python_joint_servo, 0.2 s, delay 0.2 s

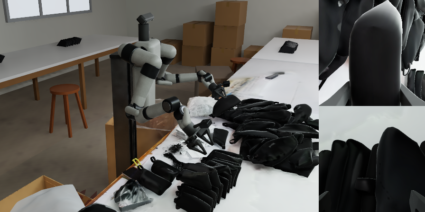R joints 17 20 47 -127 32 74 -15, 456 -462 182, 73 -9 -67, -31 -93 -21, 68. L joints 23 37 28 -119 101 56 9, 476 267 167, 71 -54 -45, 10 -56 82, 37. Torso joints 679. Base. Camera 587 -1801 861, -24 91 -34, 97 25 0
right.servo_j([0.296, 0.356, 0.825, -2.223, 0.556, 1.286, -0.262])
right.gripper.move(0.068)
left.servo_j([0.409, 0.647, 0.487, -2.083, 1.771, 0.981, 0.151])
left.gripper.move(0.037)
torso.move(0.679)
base.move(0.000, 0.000, 0.000)

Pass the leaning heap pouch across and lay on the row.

right.servo_j([0.348, 0.303, 0.877, -2.242, 0.675, 1.232, -0.307])
right.gripper.move(0.069)
left.servo_j([0.375, 0.598, 0.392, -2.103, 1.850, 0.985, 0.226])
left.gripper.move(0.000)
